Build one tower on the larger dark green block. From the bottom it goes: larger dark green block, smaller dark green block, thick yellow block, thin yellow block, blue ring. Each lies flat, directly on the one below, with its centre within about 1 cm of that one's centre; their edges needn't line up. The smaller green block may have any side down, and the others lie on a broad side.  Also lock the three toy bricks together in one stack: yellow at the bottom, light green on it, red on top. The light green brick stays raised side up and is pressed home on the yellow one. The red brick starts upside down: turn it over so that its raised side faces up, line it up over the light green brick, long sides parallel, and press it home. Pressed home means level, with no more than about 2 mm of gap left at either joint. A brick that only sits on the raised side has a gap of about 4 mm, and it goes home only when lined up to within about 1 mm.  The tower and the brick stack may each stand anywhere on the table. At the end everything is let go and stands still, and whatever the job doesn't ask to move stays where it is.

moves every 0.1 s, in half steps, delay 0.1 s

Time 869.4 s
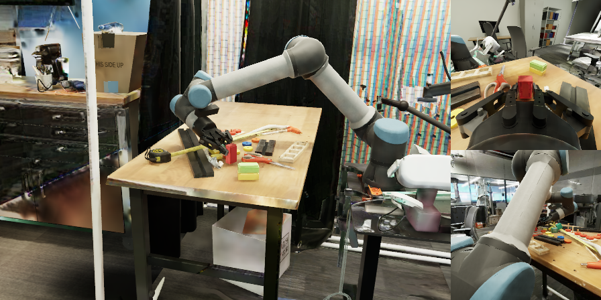C519 R504615577565539434429500430029

R490498512510502504516
R477488526517502511510
R474474531548516506500
R476464527573532501500
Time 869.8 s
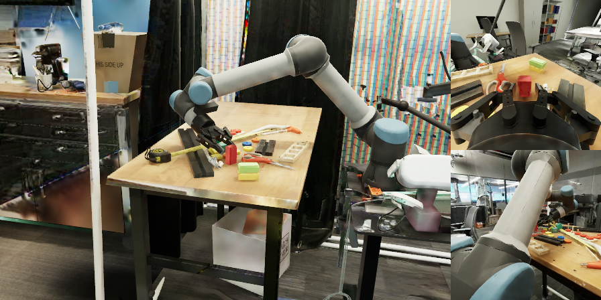C519 R502614579562546437428503431045

R490462515594554497500
R499464506595562498500
R511470493591574502500
R515474488587580505500
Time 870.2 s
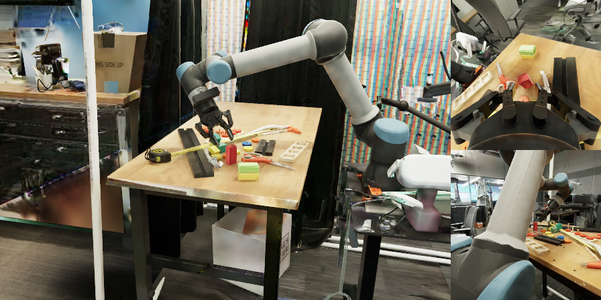C519 R500608581545577454411532467045

R521480482580586512500
R522486481575590516500
R523494479564594526500
R524498477559596530500
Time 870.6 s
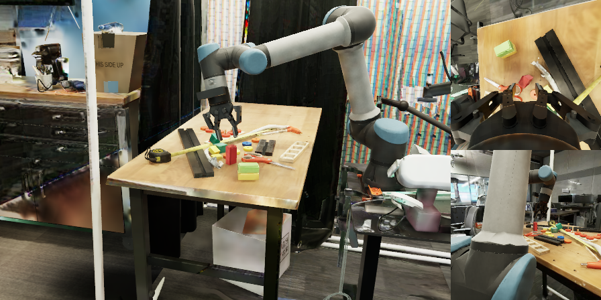C519 R503604578519596480409525534045

R525504478549598538500
R525508478546600543500
R524514480537600554500
R522518481532598558500
